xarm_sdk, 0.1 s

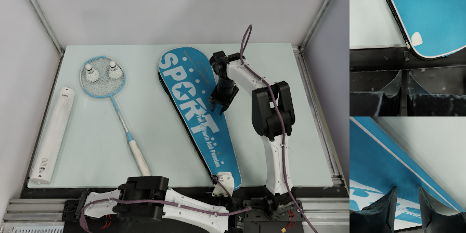R 383 -148 41, 3 -4 -100, -53 -85 1, 32. L 38 -110 25, 77 0 -64, -2 -100 -2, 4. Camera -183 3 947, 51 2 -86, 0 -100 -2
right.set_servo_cartesian([383.2, -148.0, 40.8, 179.2, -2.8, -31.9])
right.set_gripper_position(318)
left.set_servo_cartesian([38.0, -110.5, 25.3, -178.0, -50.5, -2.9])
left.set_gripper_position(35)

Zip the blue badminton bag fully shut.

right.set_servo_cartesian([386.8, -147.9, 34.0, 179.2, -3.5, -32.6])
left.set_servo_cartesian([32.1, -112.6, 25.4, -178.5, -49.9, -2.3])
left.set_gripper_position(0)
